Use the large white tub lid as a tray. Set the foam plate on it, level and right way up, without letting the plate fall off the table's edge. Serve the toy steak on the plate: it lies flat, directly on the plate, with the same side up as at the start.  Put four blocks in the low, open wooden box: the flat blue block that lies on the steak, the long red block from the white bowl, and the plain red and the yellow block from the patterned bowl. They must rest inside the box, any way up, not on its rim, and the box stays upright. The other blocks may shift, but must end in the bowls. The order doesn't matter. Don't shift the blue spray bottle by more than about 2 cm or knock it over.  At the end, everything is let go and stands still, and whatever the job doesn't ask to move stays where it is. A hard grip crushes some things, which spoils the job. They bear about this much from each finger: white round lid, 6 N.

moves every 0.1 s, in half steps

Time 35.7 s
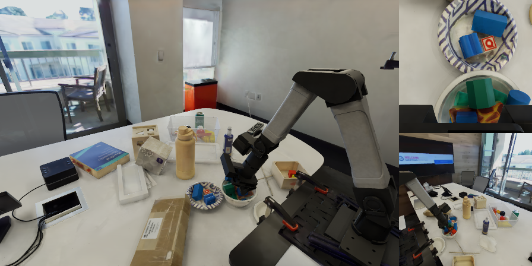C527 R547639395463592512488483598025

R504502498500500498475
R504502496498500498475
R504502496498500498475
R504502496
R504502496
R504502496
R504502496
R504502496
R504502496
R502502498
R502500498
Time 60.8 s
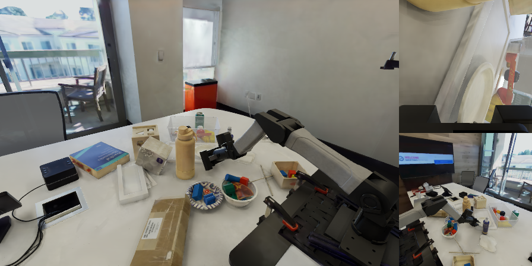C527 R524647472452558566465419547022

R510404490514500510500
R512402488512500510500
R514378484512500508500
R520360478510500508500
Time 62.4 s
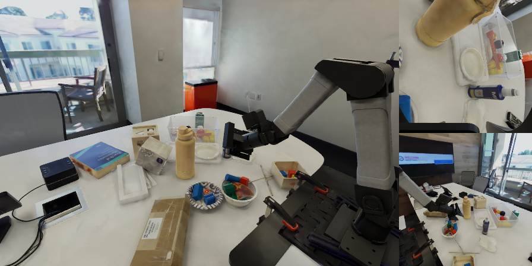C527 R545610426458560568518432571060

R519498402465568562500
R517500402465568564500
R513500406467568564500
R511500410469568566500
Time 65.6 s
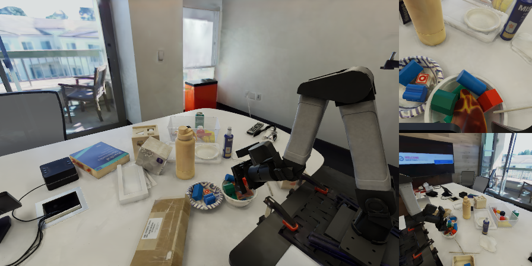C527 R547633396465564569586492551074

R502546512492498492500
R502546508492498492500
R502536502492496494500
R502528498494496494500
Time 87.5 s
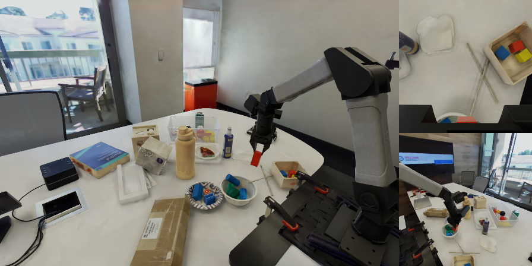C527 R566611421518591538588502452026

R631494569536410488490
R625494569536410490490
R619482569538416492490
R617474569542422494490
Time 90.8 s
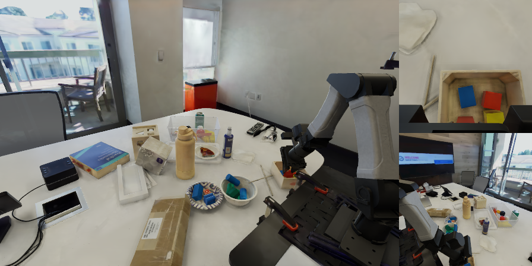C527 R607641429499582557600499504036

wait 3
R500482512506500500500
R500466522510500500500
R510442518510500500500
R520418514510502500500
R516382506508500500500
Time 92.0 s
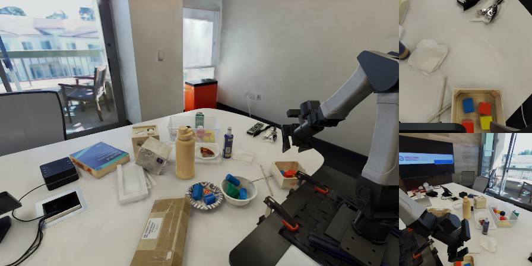C527 R606614432497575566600499505070

R417412405492468500500
R417424397486466500500
R425428395486468498500
R431426399486470496500
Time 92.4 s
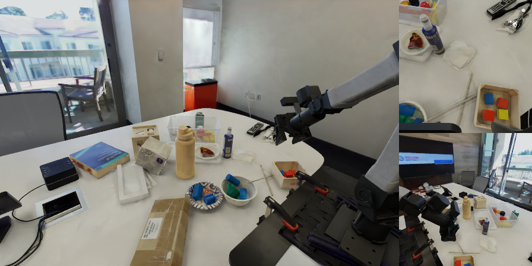C527 R589597420483573566597501524074

R433424399486472496500
R435418409490472494500
R435406421496474496500
R435394433502474496500
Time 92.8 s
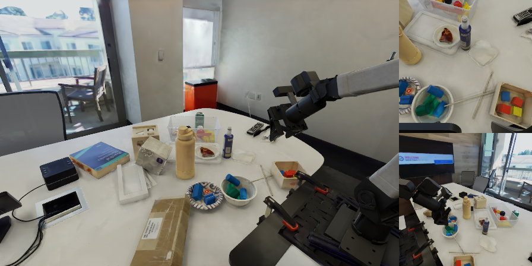C527 R575583407471574561591501542074

R437386437506476498500
R437384441508478498500
R439384443510478498500
R445394449510480498500
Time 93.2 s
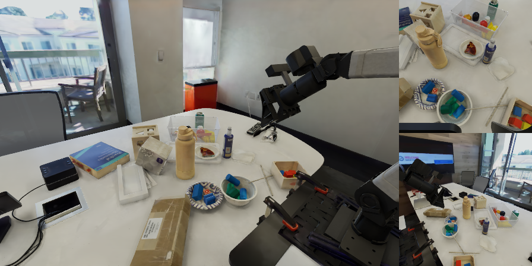C527 R562567400460570560583500556074

R452402455510484500500
R468422468508490500500
R478436478508494502500
R498462488
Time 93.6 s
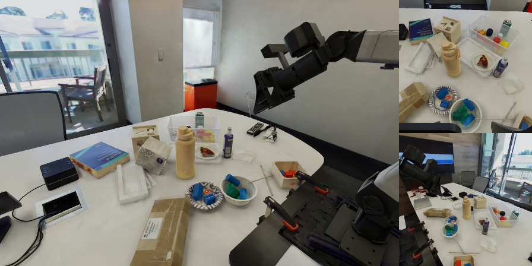C527 R551553395450564559576499565074

R510480494
R516490496500504496500
R516490498500504496500
R514488498502504496500
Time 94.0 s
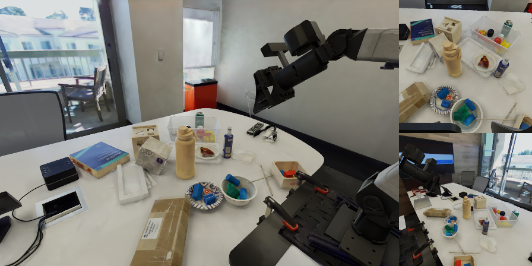C527 R551552395450564558576499565074

R514488500
R512488500
R510490500
R506494498
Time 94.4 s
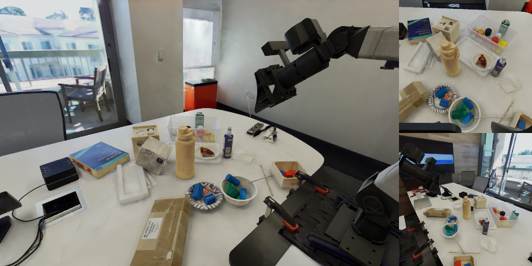C527 R552552395452565559577498564074

R504494500
R502496500
hold
hold
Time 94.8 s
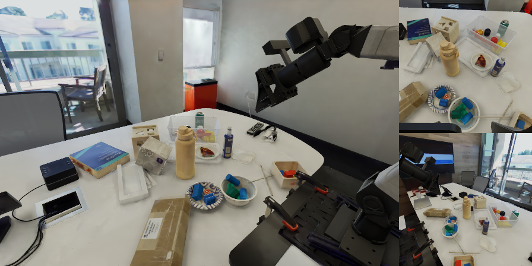C527 R553551394453565560577498564074

hold
hold
hold
hold
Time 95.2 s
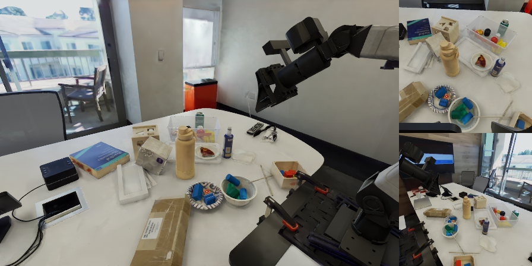C527 R553551394453565560577498564074

hold
hold
hold
hold
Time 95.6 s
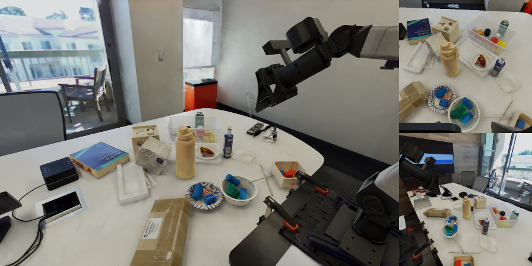C527 R553551394453565560577498564074

hold
hold
hold
hold
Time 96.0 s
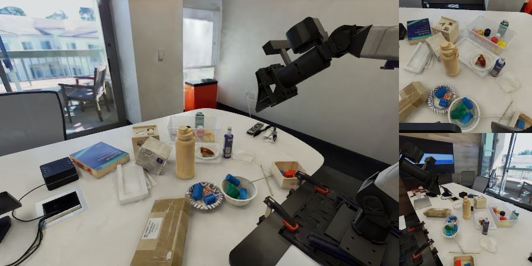C527 R553551394452565560577498564074

done
